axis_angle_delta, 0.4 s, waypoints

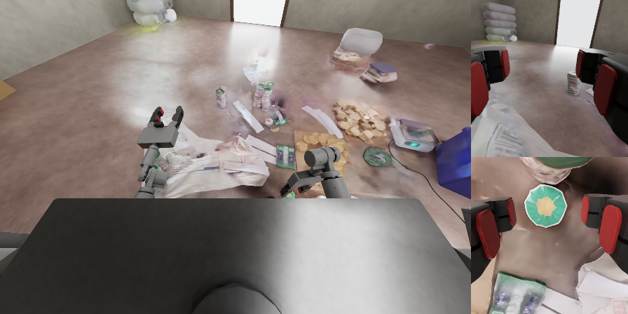R 390 -379 92, -5 0 -100, -19 98 1, 106. L 813 410 420, 100 0 -6, 0 -100 0, 106. Base. Camera 136 1 977, 51 0 -86, 0 -100 0

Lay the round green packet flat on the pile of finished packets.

right position: 0.4 -0.2 -7.2; rotation: 0.18 -0.98 -0.05 3.1
left position: 0.0 0.0 0.0; rotation: 0.99 -0.08 -0.08 0.1
base: 0.0 0.0 0.0
